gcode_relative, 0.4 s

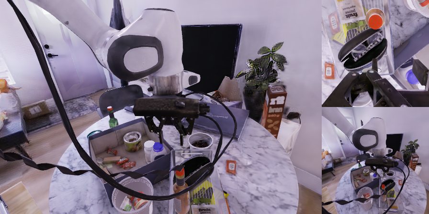R 472 -174 234, 2 0 -100, -42 91 -1, 58. Camera 145 -429 568, 67 58 -46, 62 -78 -9

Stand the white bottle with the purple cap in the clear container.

G91 G1 X23.1 Y45.7 Z-13.9 A0.2 B-0.1 C-0.2 S58.2
